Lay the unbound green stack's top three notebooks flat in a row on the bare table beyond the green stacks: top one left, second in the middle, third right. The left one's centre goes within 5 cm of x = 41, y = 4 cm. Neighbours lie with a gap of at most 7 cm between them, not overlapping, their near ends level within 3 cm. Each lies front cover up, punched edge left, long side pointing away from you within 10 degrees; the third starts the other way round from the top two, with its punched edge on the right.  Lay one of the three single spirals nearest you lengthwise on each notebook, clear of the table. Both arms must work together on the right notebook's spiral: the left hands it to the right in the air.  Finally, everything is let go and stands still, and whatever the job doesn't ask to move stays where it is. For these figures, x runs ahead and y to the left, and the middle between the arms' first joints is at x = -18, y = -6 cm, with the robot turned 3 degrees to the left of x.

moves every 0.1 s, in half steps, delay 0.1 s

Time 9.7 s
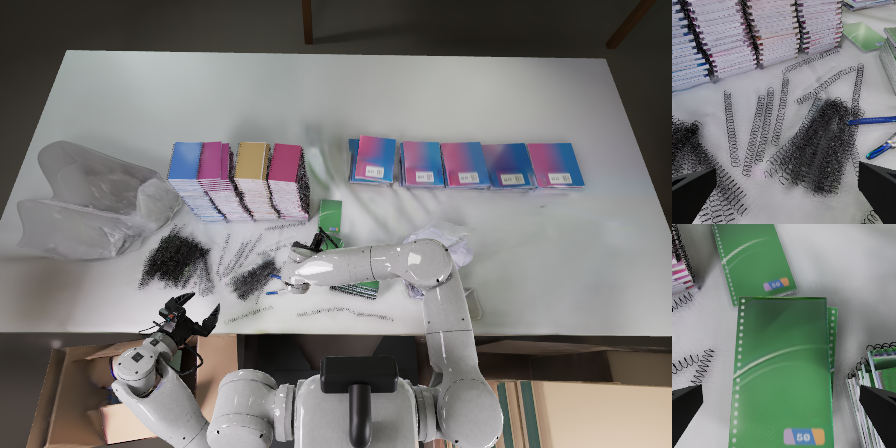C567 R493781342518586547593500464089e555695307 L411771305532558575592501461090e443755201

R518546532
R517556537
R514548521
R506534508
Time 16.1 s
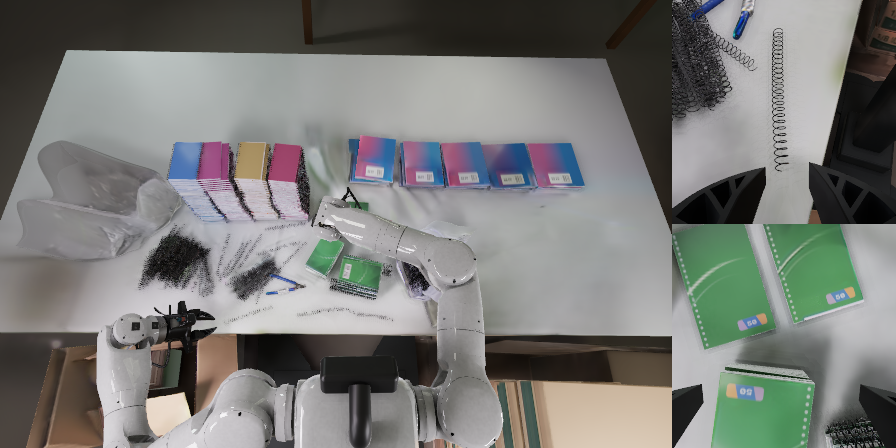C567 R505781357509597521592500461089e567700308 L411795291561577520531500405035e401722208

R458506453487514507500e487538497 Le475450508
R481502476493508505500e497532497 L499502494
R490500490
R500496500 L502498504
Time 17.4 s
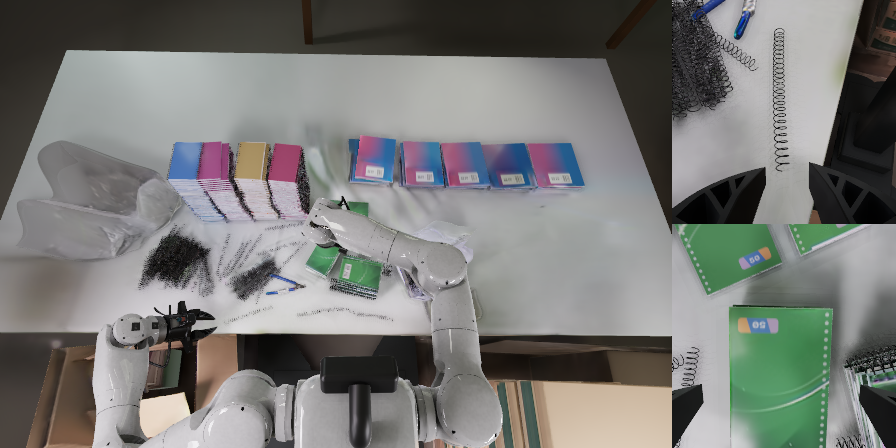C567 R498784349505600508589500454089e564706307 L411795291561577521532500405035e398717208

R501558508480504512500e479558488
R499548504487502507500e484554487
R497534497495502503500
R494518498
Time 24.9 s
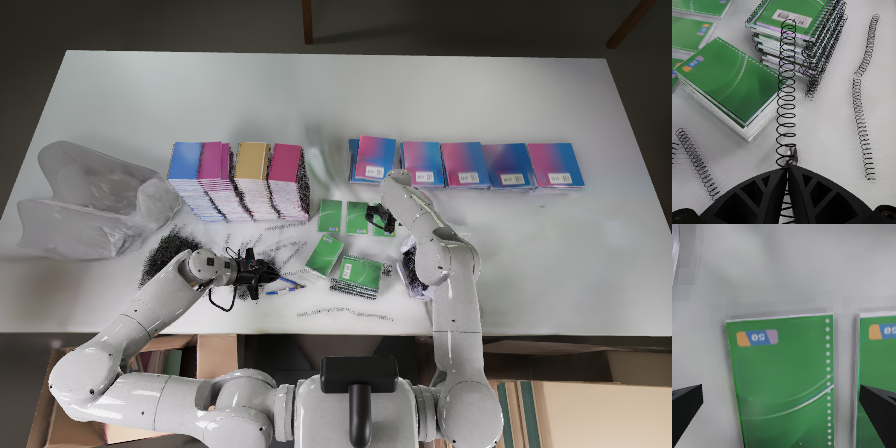C567 R550794377501600503401501515089e564690307 L464772324565575512518501402011e392685253

R486392476495536506500 L601502559498518506490
R473416463488550511500e525446485 L606498563499518504490
R469446459486556514460e530468488 L608496567499518502490
R463462460485558519460 L608494567500518500490
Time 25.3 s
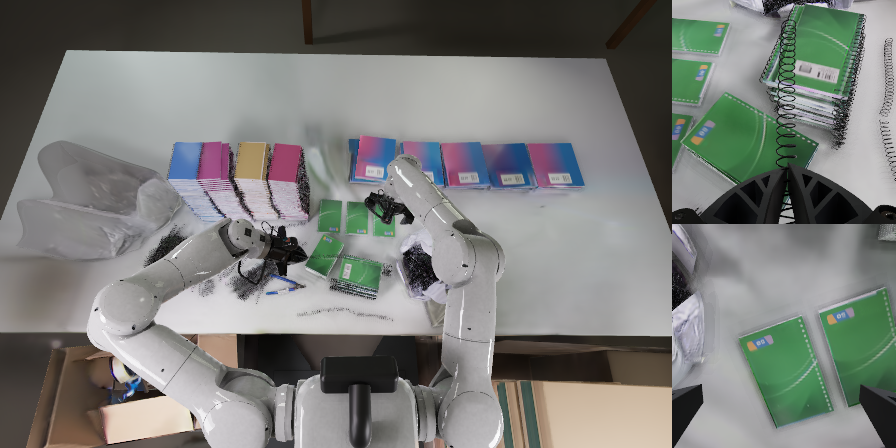C567 R547774372496600498411498545082e569673304 L485771338564576504507500400011e407675280

R467472458486558520467 L599494560502518501490
R466470459489560520486 L591494556502516501490
R467470458491558521500 L570496544500510500490
R466470457495556522500 L553498530500508500490
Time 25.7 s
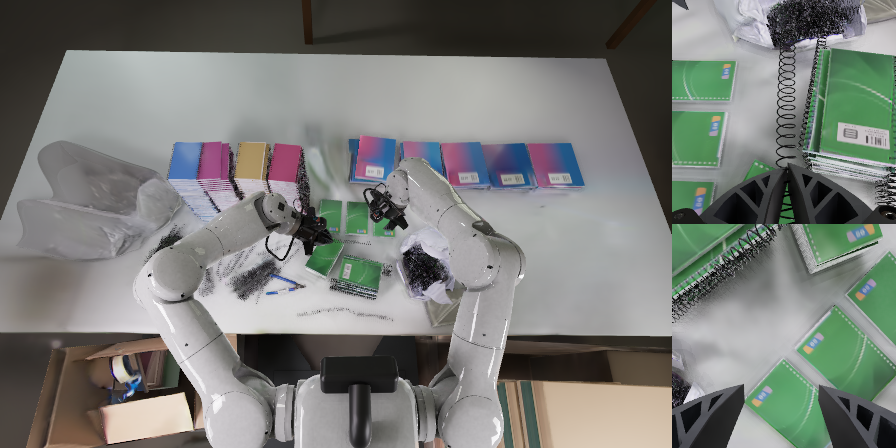C567 R540767363480598495440492580043e576667300 L504769350564577497496500400011e423676295

R466470457498558522500 L527500514
R465468454499556523500 L512498504
R470472458501550521500e567476459
R472474462502546520500e563486461 Le513486503
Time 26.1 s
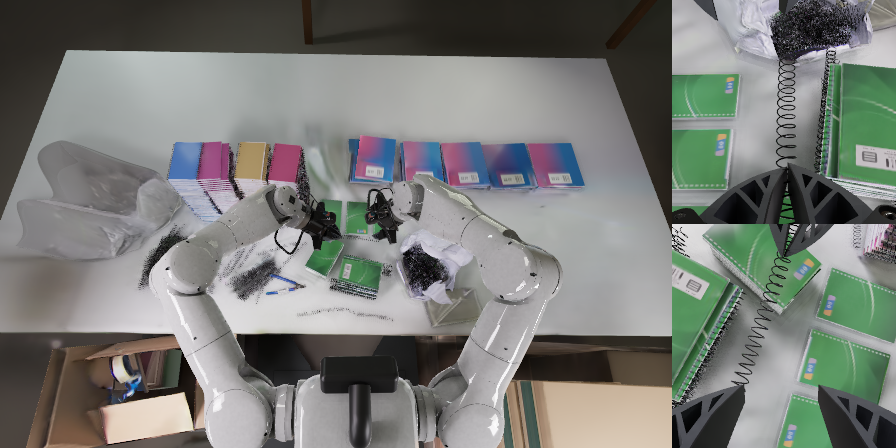C567 R533762356465594506482486597042e587659293 L508769353564577496494499400011e429677298

R476478470502534517500 Le513484503
R481484476501522511500 L499498504
R490492490502512504500 L501498506
R494494495 L500498503
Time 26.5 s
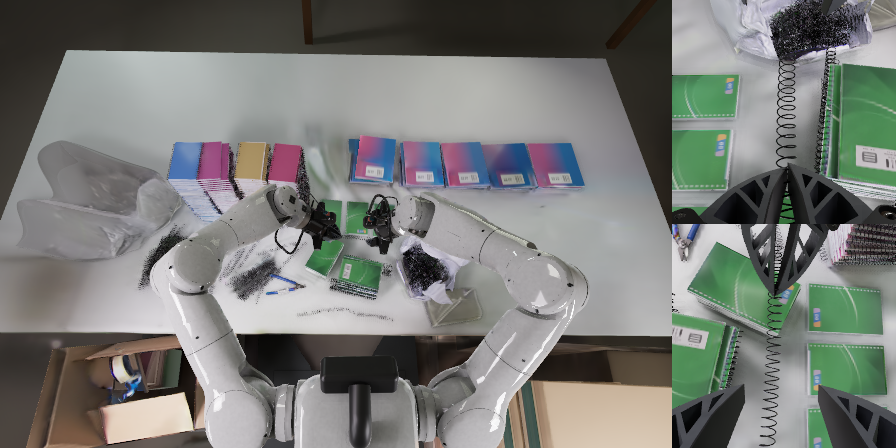C567 R530758350459590516506485599042e595657287 L508769353564577496494500400011e430676299

R497496500
R497498500
hold
hold
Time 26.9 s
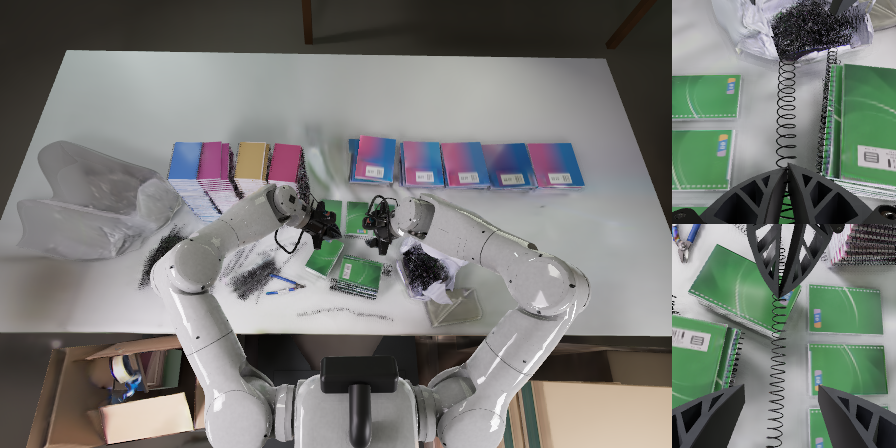C567 R529758350459590517506484599042e596657287 L508769353564577496494500400011e430676299

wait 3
R493514502
R486530504
R479546504
R475550505499502502500
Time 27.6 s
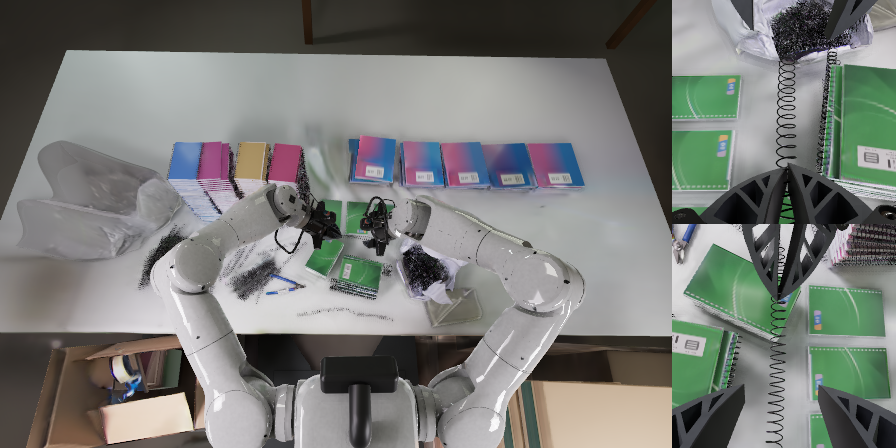C567 R527762351459590517507484598042e594659289 L509769353564577496494500400011e430676299

R481538505
R487524503
R492514504
R493514502
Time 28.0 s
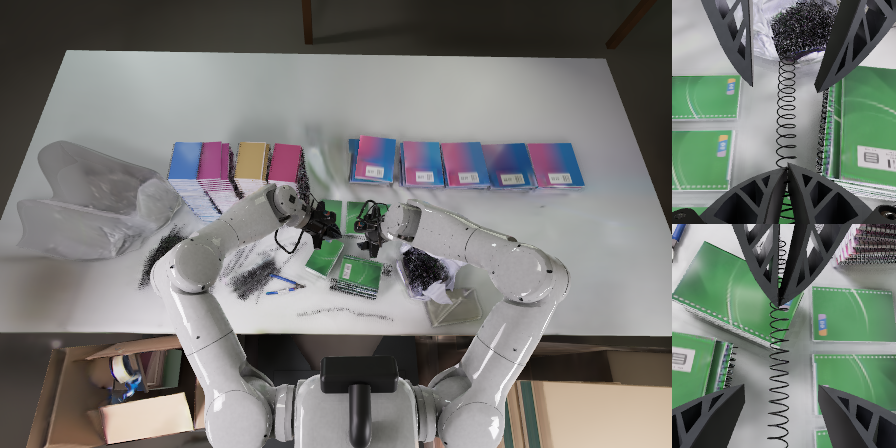C567 R524769352459589517508485598042e592663293 L509769353564577496494500400011e430676299

R496508502501500498460
R497502500500500500460
R498500499500500500474
R499500502500500500490
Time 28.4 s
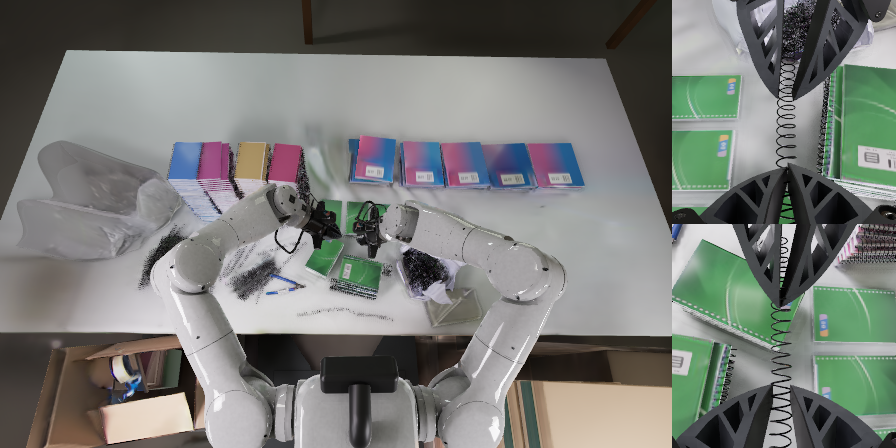C567 R523770352459590518508484598011e591663294 L509769353564577496494500400011e430676299

R497500500500500500491
R499500502500500500491
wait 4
L501500498500500500524
L501500498500500500524
L500500500500500500517
hold
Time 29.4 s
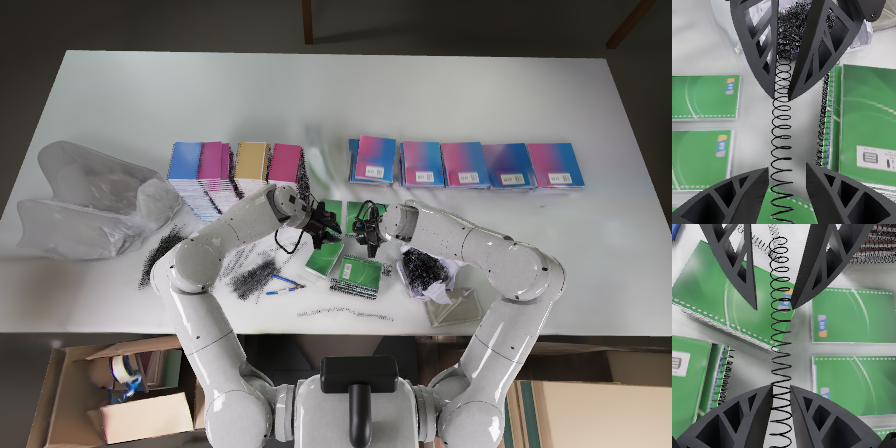C567 R523770352459589518508484598010e591663294 L509769353564577496494500400033e430676299

hold
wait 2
L486484501
L473468501
R506504505500512500491 L451468475502496504500
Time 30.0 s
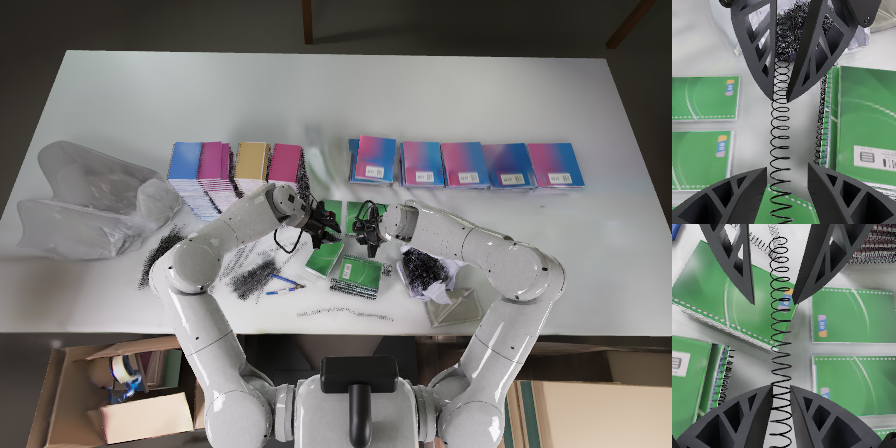C567 R523770352459589518508484598010e591664294 L507767353564577495493500400034e429674297

R513506513500524500491 L438476447501494508500
R522510523500540500491 L448508411501492511500
R528512533500554500491 L462536394501490514500
R532516536499562502491 L469550374497490516500
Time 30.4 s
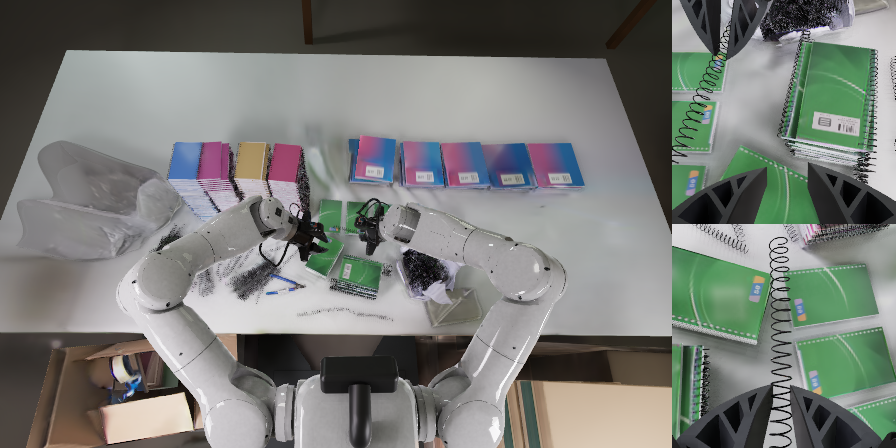C567 R527772356465589527531484594010e592665294 L497766340558581500499501400034e418668288

R534516541499566502491 L469548379499490514500e442508445
R536516542500568500491 L471552381499492514500e444522452
R534516543500568500491e500540516 L471558384498490512500
R536516542500566500491e492542519 L474566399497492510500
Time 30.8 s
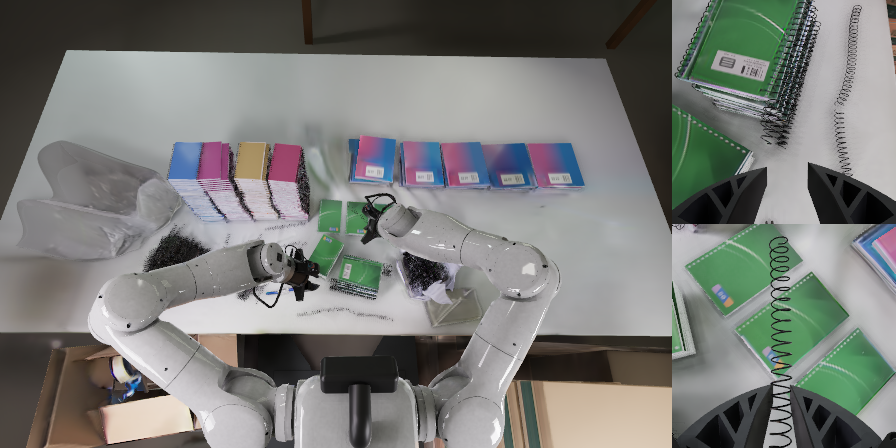C567 R535775365482589541573484566010e592670296 L490778316548588504506501400034e408670279

R534516543500568500491 L476572416495492509500
R535526546500568500491 L479562437497494507500
R535538549500568500491 L485548449496498505500
R536574545500558500491 L493526474
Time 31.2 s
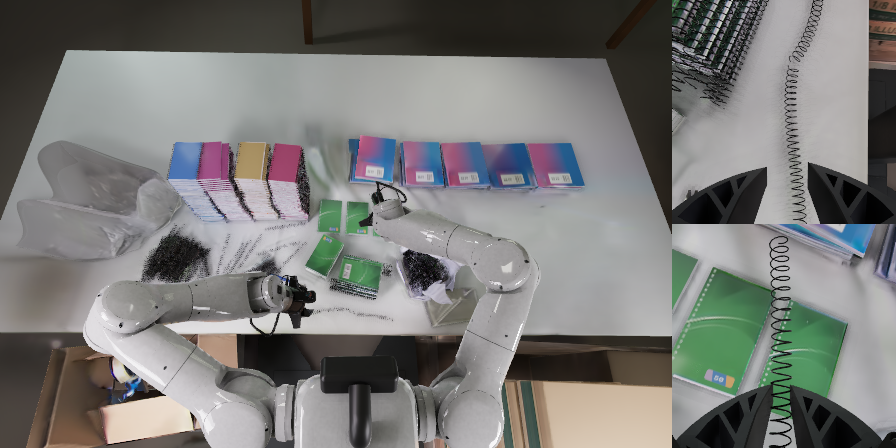C567 R543780374505590544597484521010e588679301 L486790302542590506511501401034e405674277

R528602541502546501491 L499510486
R520606519498524499491 L501502496
R509590508500508497491e478574508 L501500496
R503560503e490552502 L501500496
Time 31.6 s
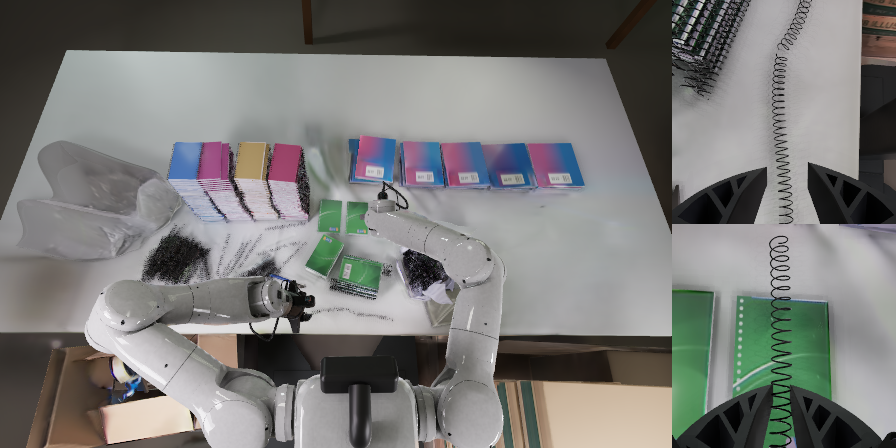C567 R548799380516590541599484495010e579694306 L485792300542591505511500401034e405676277

R500538500
R498518506
R500514503
R502508501
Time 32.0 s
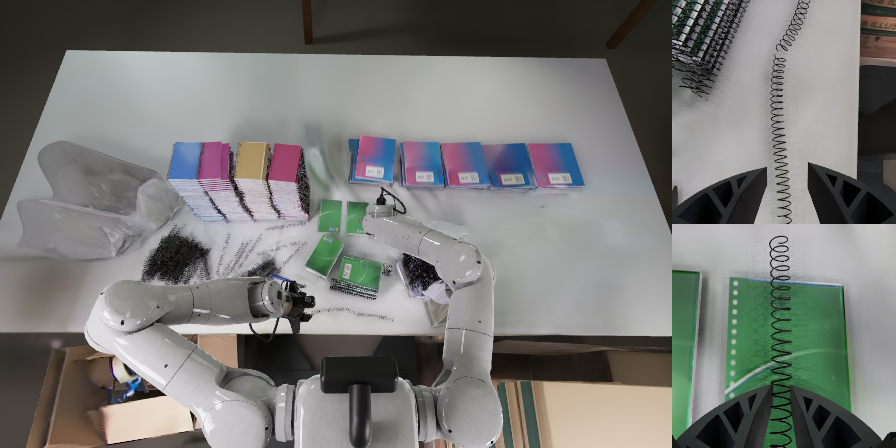C567 R548807380517590541599484494010e577701306 L485792300542591505511500401034e405676277

hold
hold
hold
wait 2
R500500500500500500525 L510512503
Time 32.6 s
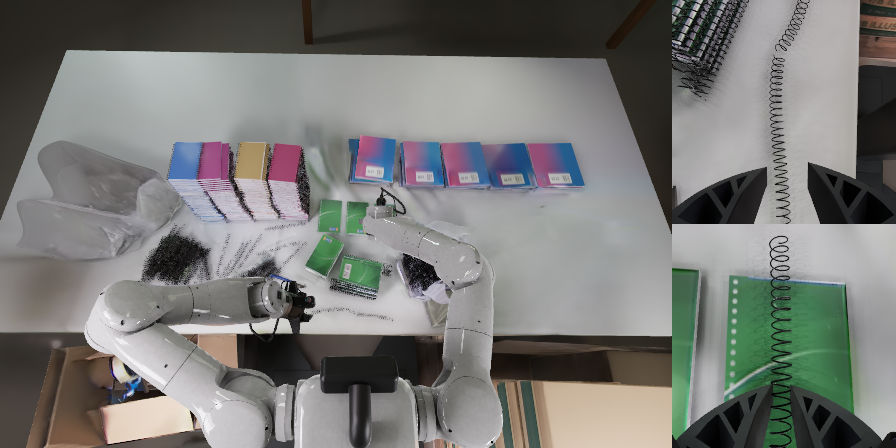C567 R548807381517589541599484494010e577701306 L485792300542591505511500401034e405676278

R500500500500500500525 L522524508500496500500
R500500500500500500517 L540540512
L550552512497496500500
L539556506
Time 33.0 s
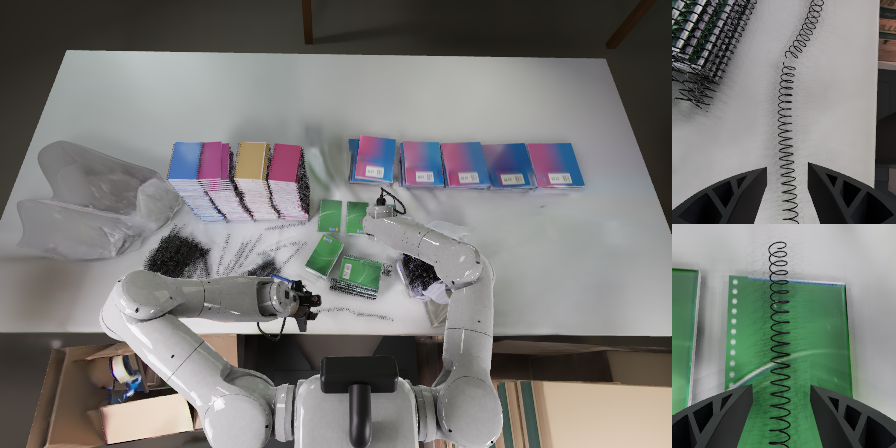C567 R548807381517589541599484494034e577701306 L491798302542591507514501401034e409680284

L526556500
R500480497 L511542499
R499460492 L504528498e536498529
R500428487 L503518503e537486527
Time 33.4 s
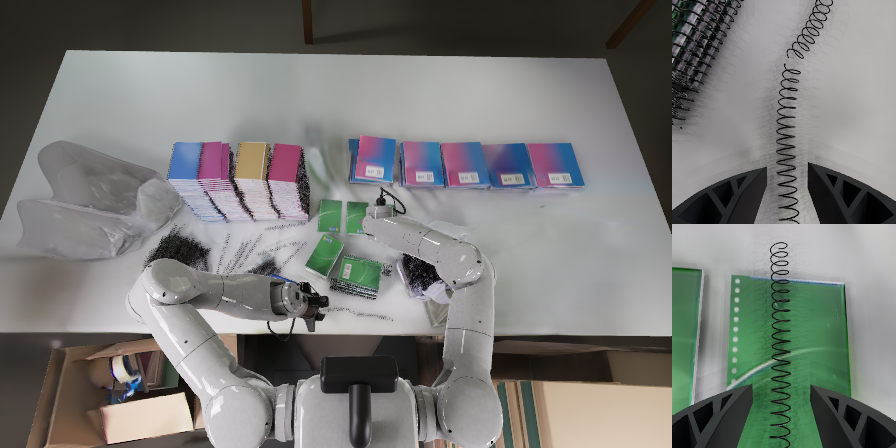C567 R548805380517589541598484494034e578699306 L495808302542591505515499401034e416687292

R498408480 L496514505
R495390468500494503500 L499506504
R495386452500488503500
R496424419501464506500 L500502503500498500466e527482514
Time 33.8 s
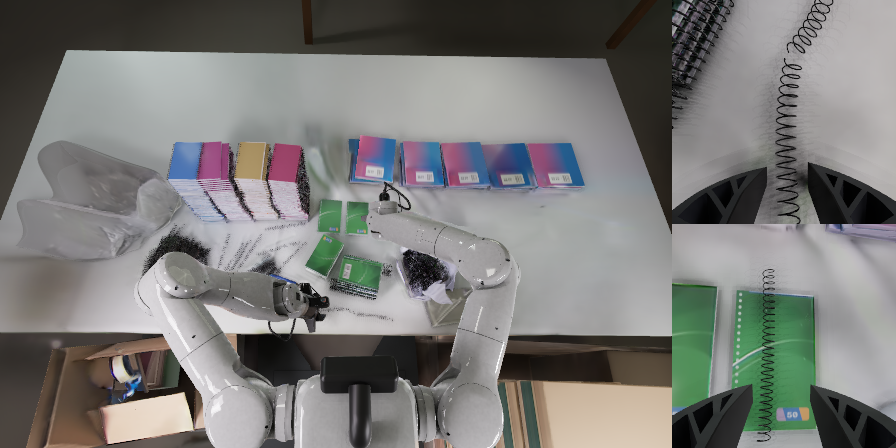C567 R548786374516589542599484497034e587687303 L495810303542591506514499401034e420686295

R494468390499442507500e610468437 L500502503500498500466e532478518
R500498366495436506500e612492429 L494502501500502503482
R496500368495436509500 L495504496499500502490e524484512
R500500371494436508500 L498500499500500500490e530480514
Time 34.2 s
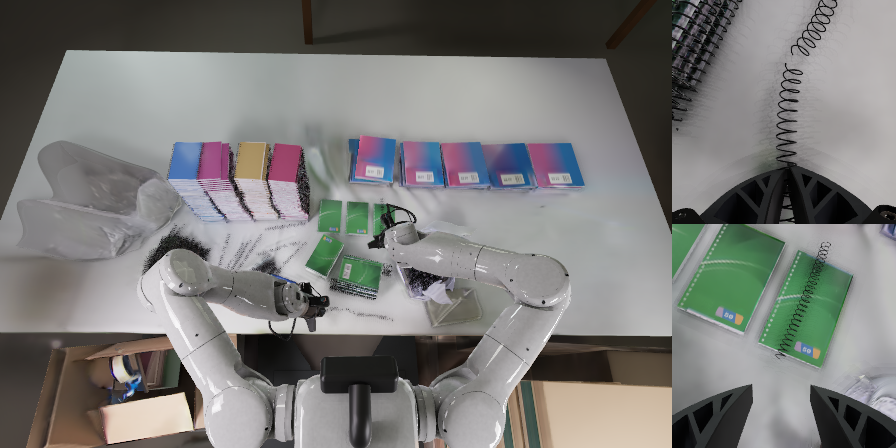C567 R546779353494590544592488537034e607679290 L495810303542590506515500401011e422684296

R501500372493438505500 L497500500502500501490
R500498373495438506500 L497480500
R498500372493438505500 L500460500
R501514375492440504500 L502444507
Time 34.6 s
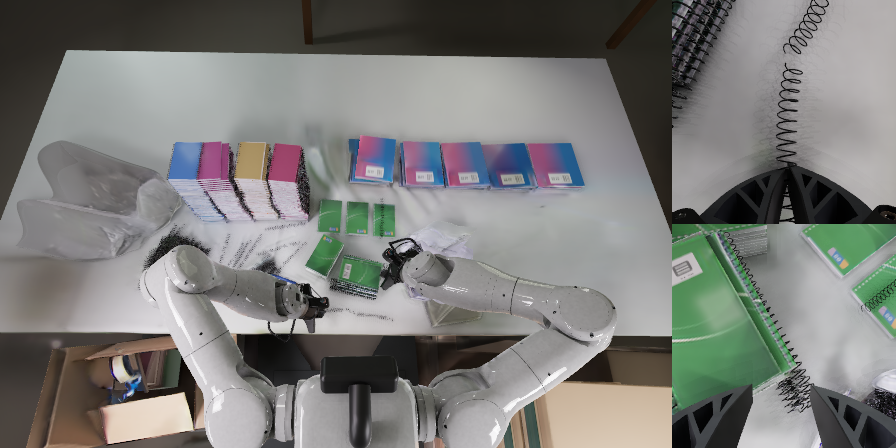C567 R545779327471590532563493577034e622680274 L495807302541591506514500401011e424680297

R500526379493440505500e540532435 L501438508
R502548396493450502500e523530462 L501460508
R501560413493460502500 L502484510
R502552434494470501500 L500496503
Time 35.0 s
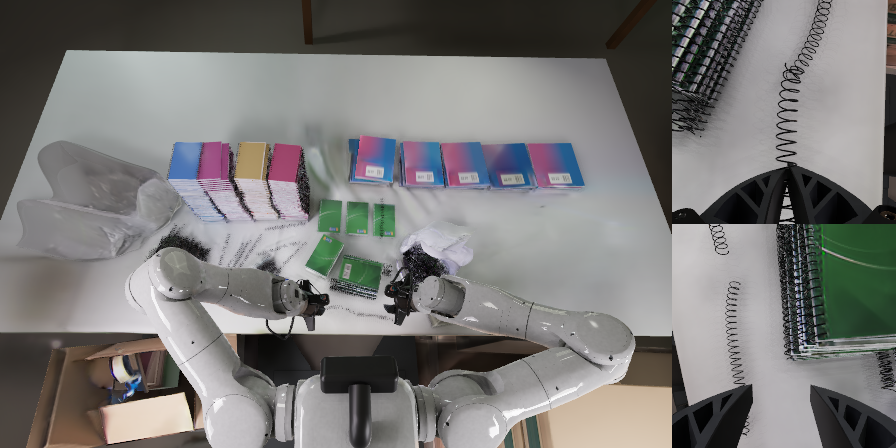C567 R545786304460590513526497597034e629684264 L495799303542591506514500401011e422673293

R504538454496478499500
R502518478497490500500
R502506494
hold
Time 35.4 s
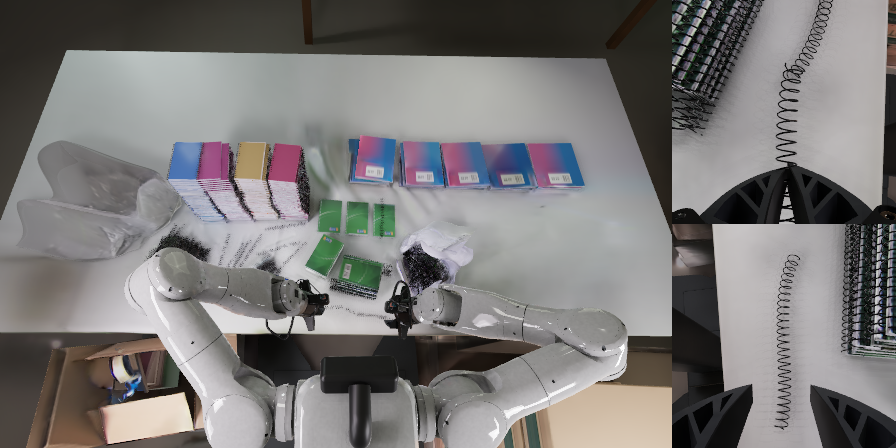C567 R546793296458591506513500599034e628685266 L495799303542591506515500401011e422673293

hold
hold
hold
R483516502 L500480503
R466532503 L501460506
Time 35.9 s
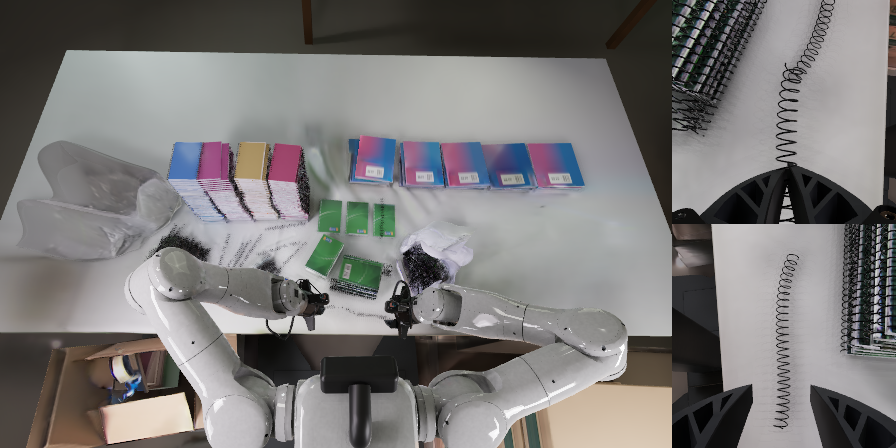C567 R545793296458591506514500599034e627685267 L495798303542591506515500401011e422672292

R454552506 L502430517
R450566508 L502410523500496500490
R469558503 L507420568503474500490e472472462
R486544501 L509442606506456499490e478500482
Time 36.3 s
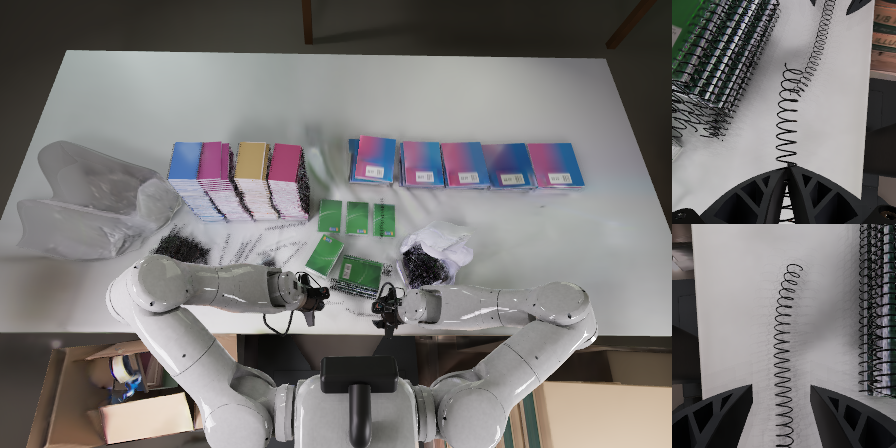C567 R537804297458591505514501599034e619690280 L495785306541591506519498402011e420664287

R496528505 L511470625504444498490
R497518503 L510492627501440498490
R497508503 L510502624500440500490
L511504623500440500490
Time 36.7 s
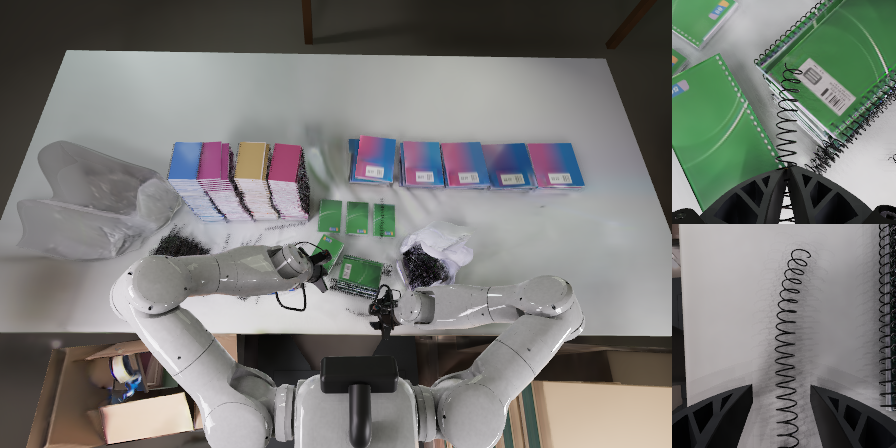C567 R536810297458591505514501599034e617694284 L497779331534591525558500419011e420666288

R500500500500500500500 L500500500500500500490
R500500500 L500500500500500500490
L494500521497482500490
L505496525503492500490
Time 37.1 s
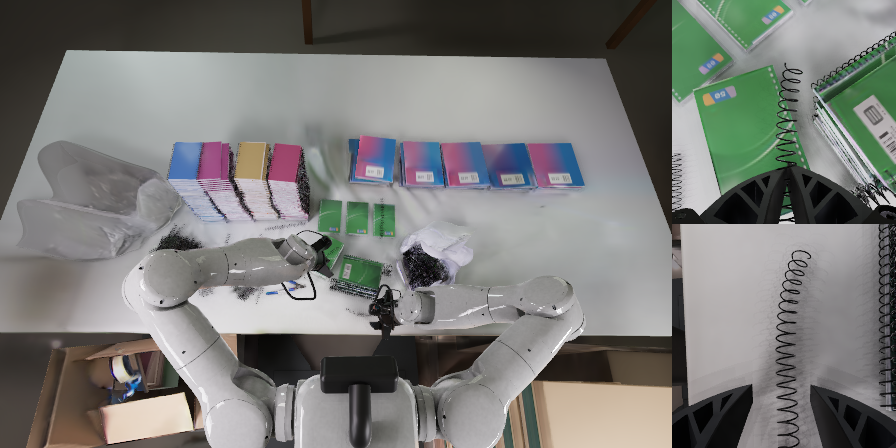C567 R536810297458591505514501599034e617694284 L497779340530591529570500429011e423667291

hold
hold
hold
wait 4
R500500500500500500467 L502500523500492500490
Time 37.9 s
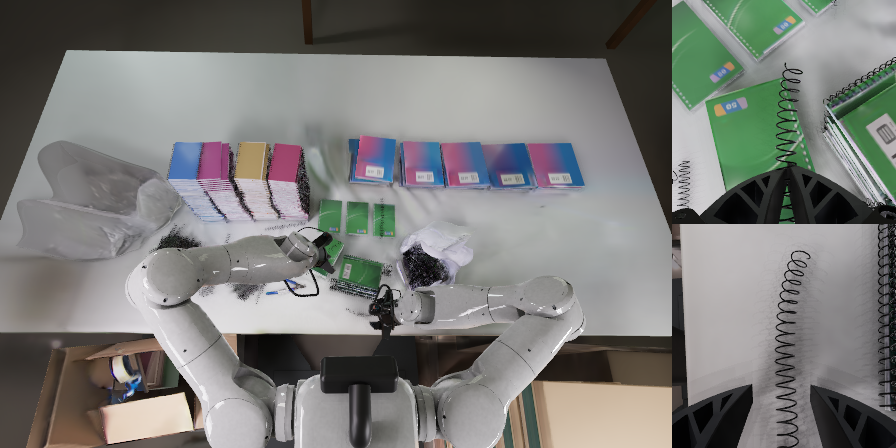C567 R536809297458591505514501599034e617694284 L497779341529591530572500430011e424668292

R500500500500500500467 L505500545500482500490
R500500500500500500482 L508502582501470498490
R500500500500500500491 L514504604501460498490
R500500500500500500491 L517504622503454500490
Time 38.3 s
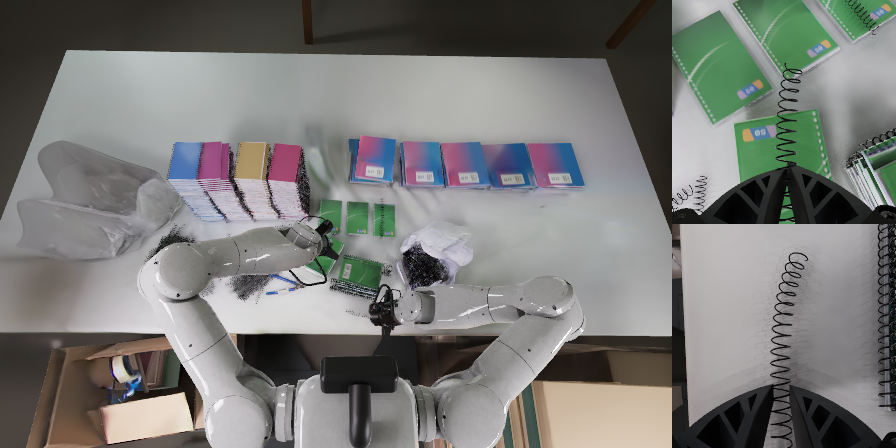C567 R536809297458591505514501599010e617694284 L498779353524591535583500444011e430670296

R500500500500500500491 L520504630503450500490
L520516630503450500490
L520528627501450498490
R500480500 L515574587500462500490
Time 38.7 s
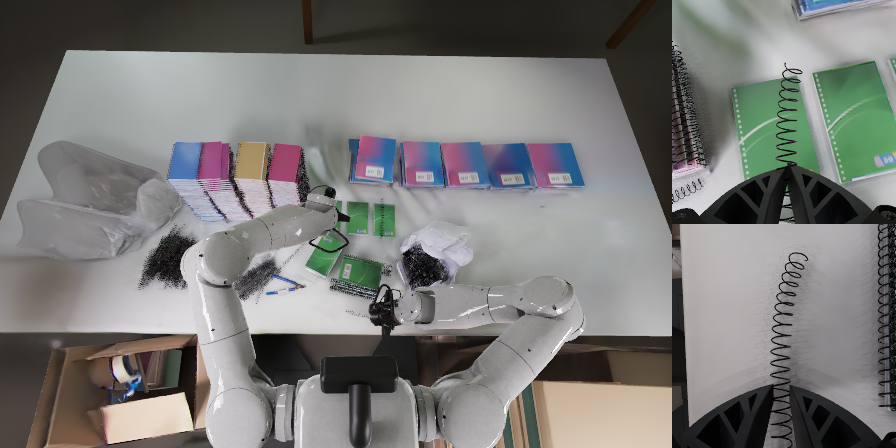C567 R536809297458591505514501599010e617693284 L501780381509590543598500479011e445679304

R500460500 L511614550500476500490
R498446499 L504622511497490500490e569576507
R498442499 L500604497e578538499
R498464499 L496564499
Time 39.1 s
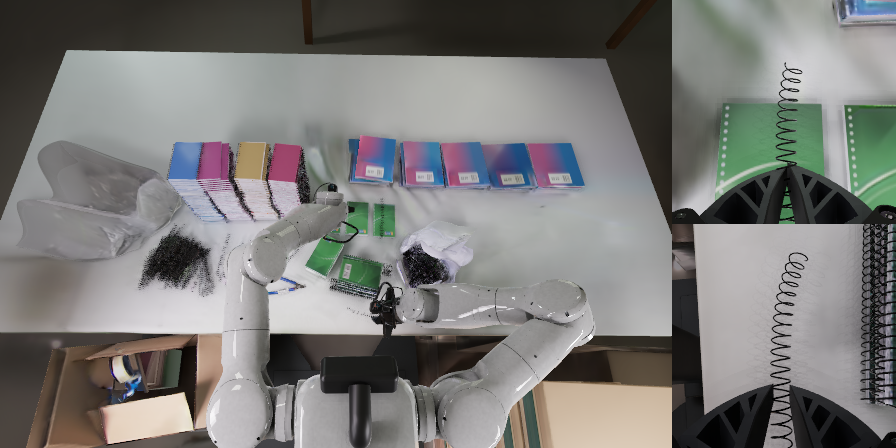C567 R536801297458591505514501599010e619690281 L503800390505590544600498495011e461695308

R498488499 L495536503502502507490
L496520505
L496514505
L495506503
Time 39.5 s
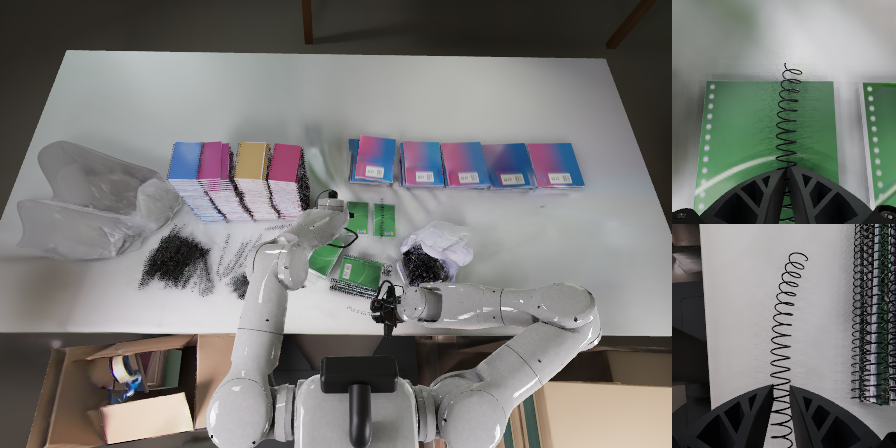C567 R536798297458591505514501599010e620688279 L503807390503590544600499494011e472696307

L496502502
L496502499
L496502499
L496502499
L496502499
hold
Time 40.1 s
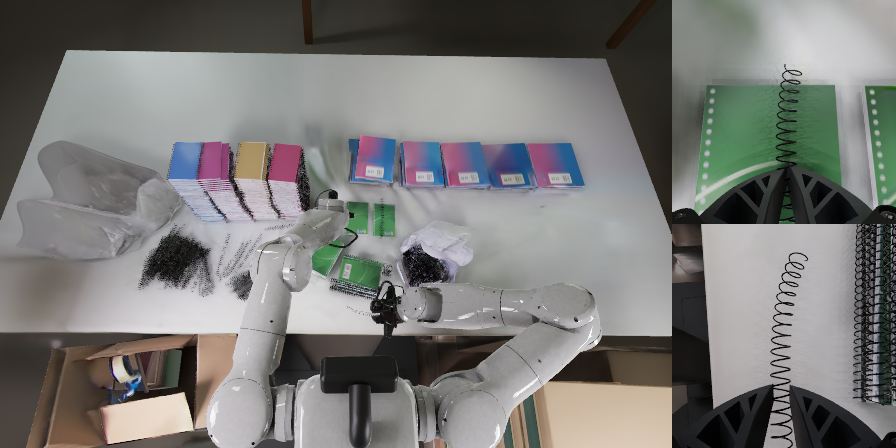C567 R536798297458591505514501599010e621687279 L503808391503589545600500494011e474696307

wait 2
R500480503 L498502499498500499524
R499460504 L498502499498500499524
R496428517502502501491 L500500500500500500517
R494406526502504501491
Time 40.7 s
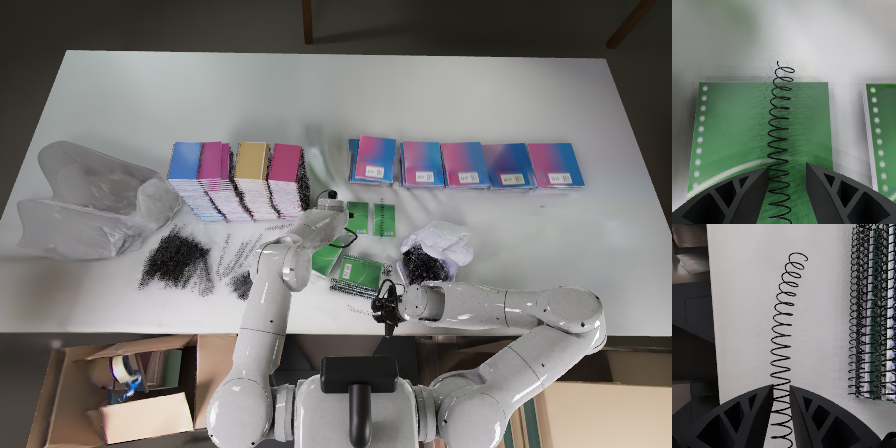C567 R537793297458591504514502599010e622685277 L503808390503590544600500494032e474696307

R486424571504528501491
R481450609504548501491
R483476628504556501491 L502482491
R481492634503560500491 L501464483
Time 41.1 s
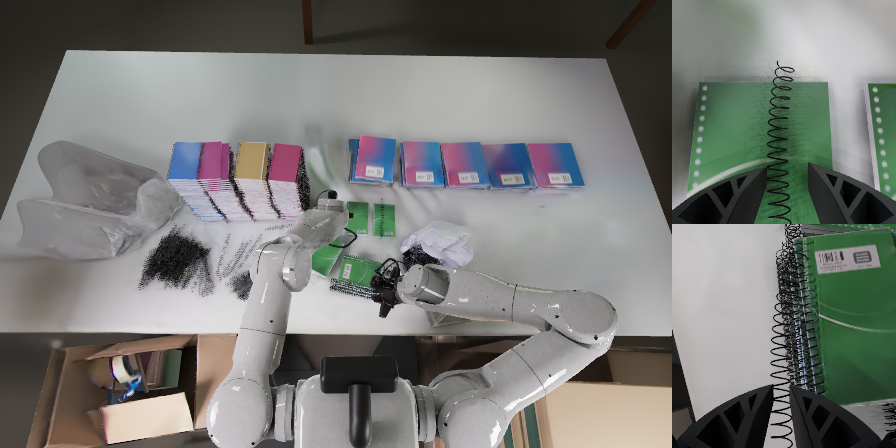C567 R534780313460591515539502592010e621682276 L502808390503590544600500494034e473695307

R481500631501562498491 L496430473
R477498633504562498491e445522564 L492406465e436408497
R478498632504562498491e438524563 L472402449507504498500e405400487
R476496630503562500491 L455410435509506495500
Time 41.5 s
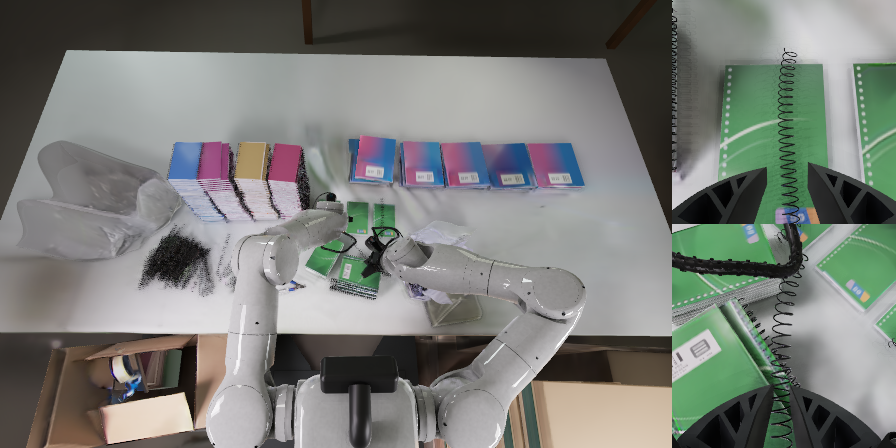C567 R531780340473591532577501564010e611685288 L500796381502590544600501493034e465681306

R477496633503560500491 L432424422510510498540
R477496633503560500491 L424432423511512499540e384426452
R480516626503560500491 L416438419511510499540e379442443
R480536620503556500491 L425440418509508495522
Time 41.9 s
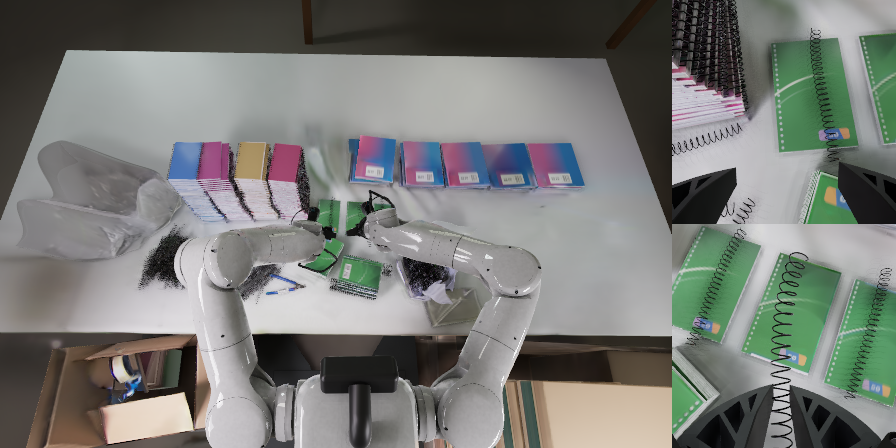C567 R528780366490591541598500522010e594689300 L486783364507587550599501485074e445663299

R486576584501540498491 L430444425510510498509
R487600557501526498491 L435446437511508496500
R494600523498512499491 L451458452508506496500
R498582509e470560499 L464468468507504498500
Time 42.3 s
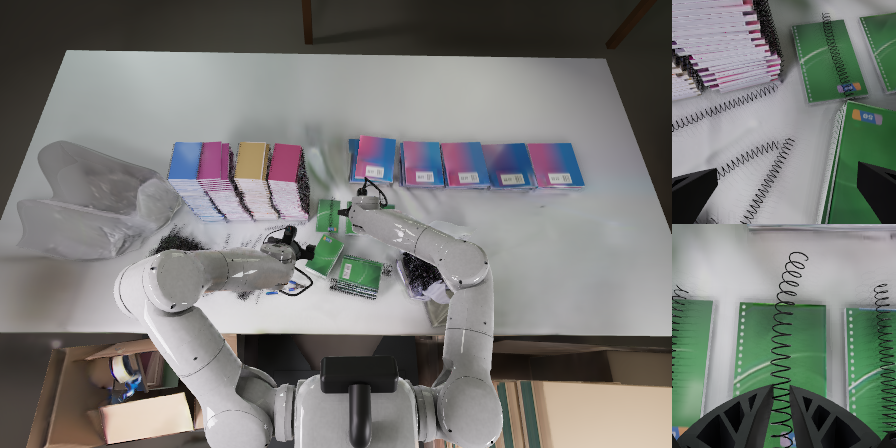C567 R525796382502591542600500496010e576701306 L473774348512584553598500478089e428654286

R500554503e485542496 L483480489e471494472
R497534497 L494488501e482502488
R496518502 L502492504
R499514502 L503494505
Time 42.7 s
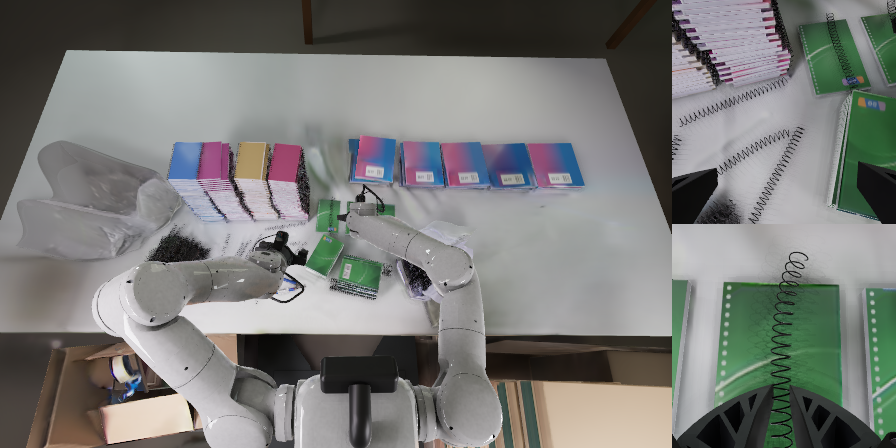C567 R526806383502591542600499496010e572709306 L469772345513583555597500477089e423652280

R499508502 L503494505
L501494506
L501496506
hold
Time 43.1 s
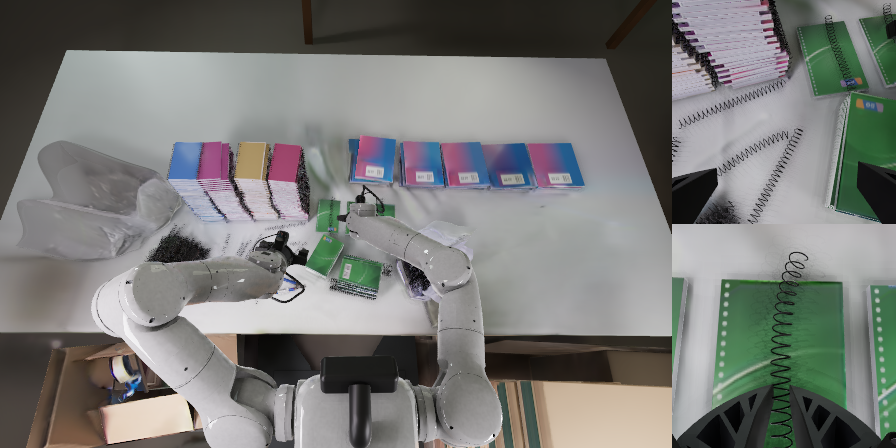C567 R526807383502591542600500495010e571710306 L469771345514582555597500477089e423652280

hold
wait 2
R500498500
R500494500
R500496500500500500525
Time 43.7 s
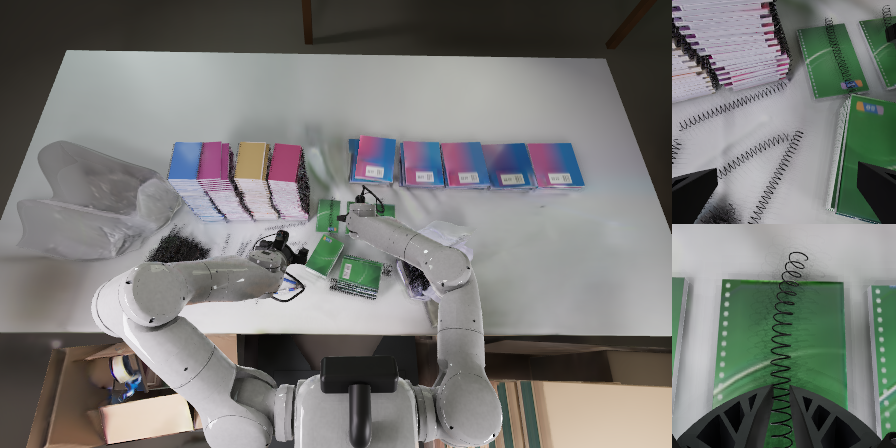C567 R525807383502591542600500496010e571710306 L469771346514582555597500477089e423652280

R502496501500500500525
R502498501500502500518
hold
hold
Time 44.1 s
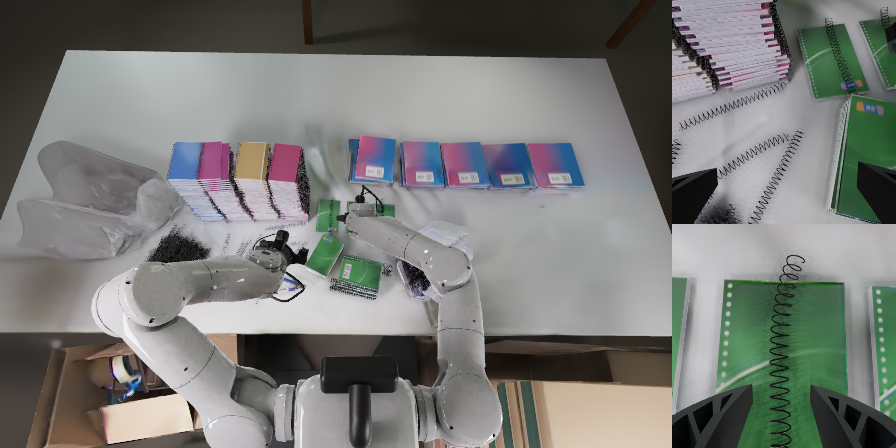C567 R525807383502590543600499495034e572710306 L469771346514582556597500477089e423652280

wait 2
R499482492
R498466483
R499440473
R499426463
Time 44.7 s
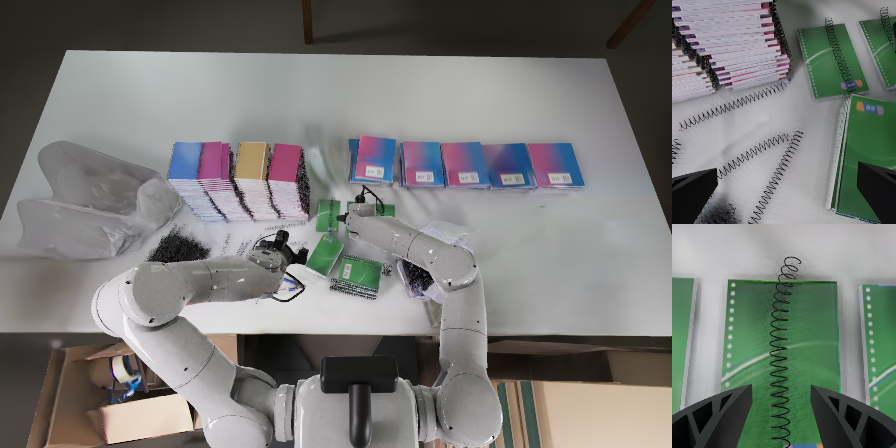C567 R525802380503591542600499495034e575706306 L469771346514582555597500477089e423652280

R495410452507498501540
R494402441512500502540
R492412437514500501540
R494422444516500500522
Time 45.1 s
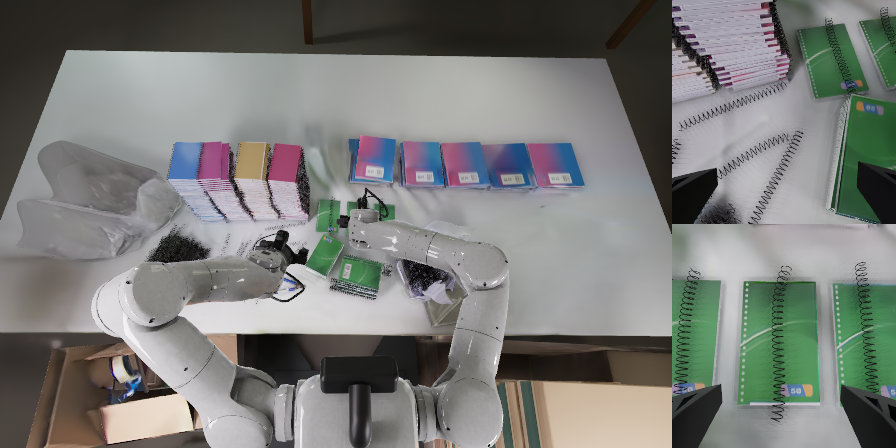C567 R525784370504588548600500493074e586696304 L469771346514582555597500477089e423652280

R495444455511498499509
R494456469508498499500e523490491
R499478486e512500494
R497494495
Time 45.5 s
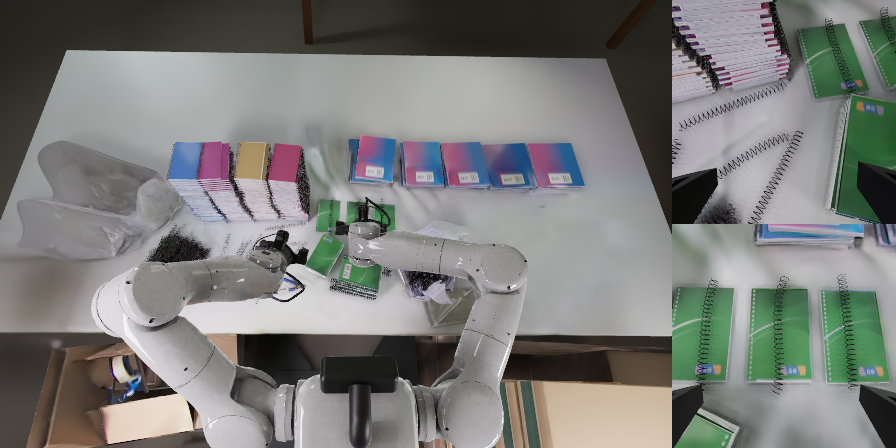C567 R524773362504584554600499494089e591691302 L469771346514582555597500477089e423652280

hold
hold
hold
hold
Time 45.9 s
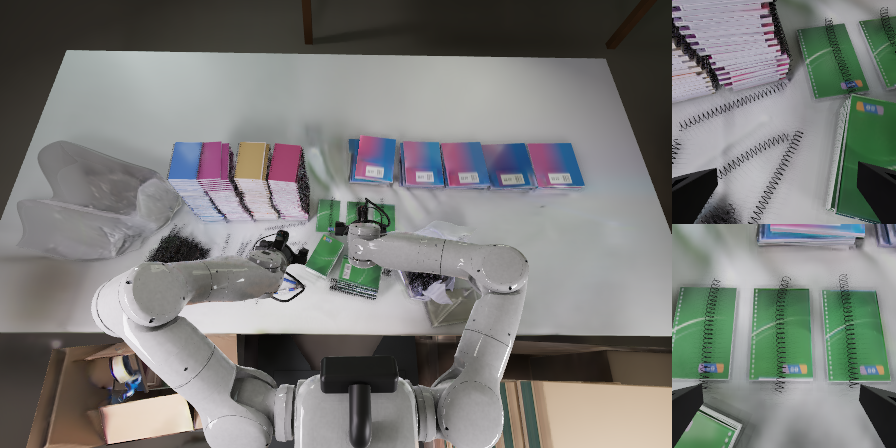C567 R524772362504584554600499494089e591691302 L469771346514582555597500477089e423652280

hold
hold
hold
hold
